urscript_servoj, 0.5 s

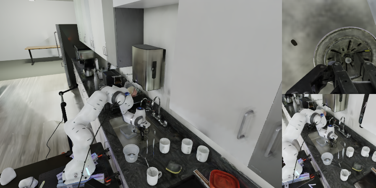R joints 18 45 1 -112 -7 160 45, 573 206 -4, 6 -1 -100, 35 94 1, 25. Camera -8 -901 1054, 41 81 -42, 89 -46 0
servoj([0.3221, 0.7800, 0.0168, -1.9617, -0.1294, 2.7868, 0.7870])
rq_move(178)

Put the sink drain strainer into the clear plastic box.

servoj([0.3313, 0.7919, 0.0085, -1.9483, -0.1301, 2.7843, 0.7978])
rq_move(255)
